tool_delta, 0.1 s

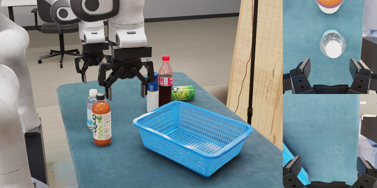R -41 382 902, -2 100 1, -97 -1 -24, 85. L -180 476 1294, -1 100 0, -96 -1 -29, 60. Camera 684, 0 38 92, 100 0 0

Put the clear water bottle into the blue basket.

L506503508501501499499
